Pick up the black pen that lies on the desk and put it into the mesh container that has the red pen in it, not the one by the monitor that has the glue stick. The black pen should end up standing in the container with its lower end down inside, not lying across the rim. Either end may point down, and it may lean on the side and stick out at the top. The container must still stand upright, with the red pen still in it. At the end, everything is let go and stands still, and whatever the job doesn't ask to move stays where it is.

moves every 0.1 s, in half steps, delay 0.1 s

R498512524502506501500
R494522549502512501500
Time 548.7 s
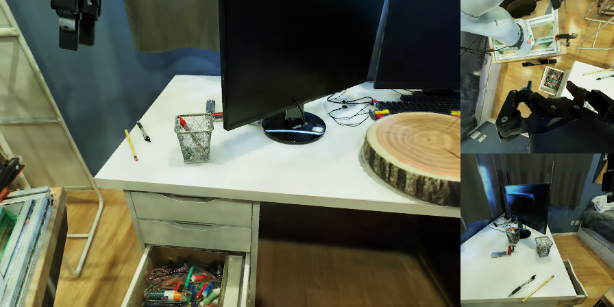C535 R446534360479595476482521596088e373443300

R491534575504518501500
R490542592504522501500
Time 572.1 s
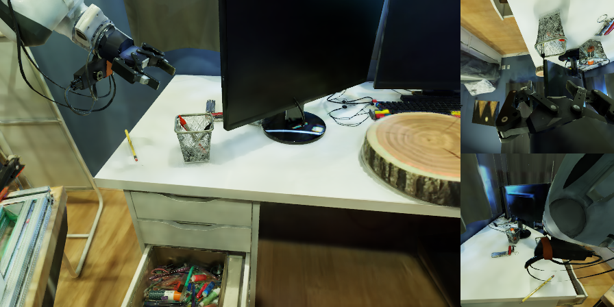C535 R466568421585549478525500597088e398451350

hold
hold
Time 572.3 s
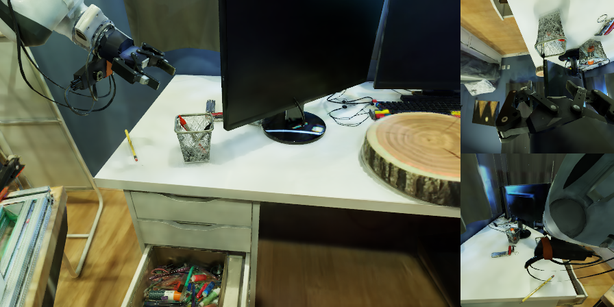C535 R466568421585549478525500597088e398451350

hold
hold
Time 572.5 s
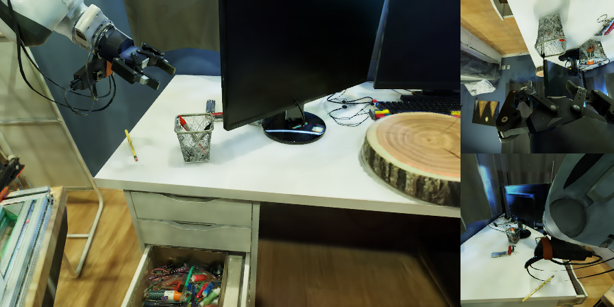C535 R466568421585549478525500597088e398451350

hold
hold
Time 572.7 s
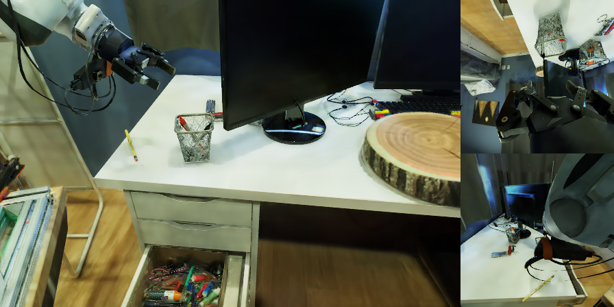C535 R466568421585549478525500597088e398451350

done
